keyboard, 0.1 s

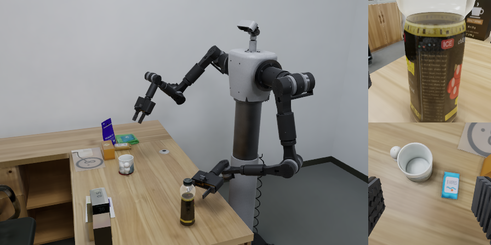R -289 679 1905, -44 83 -36, -63 0 77, 58. L 58 855 1358, -56 13 -82, -83 0 56, 80. Camera 983, 0 34 94, 100 0 0

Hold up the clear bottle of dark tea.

L> a4 s5 x1
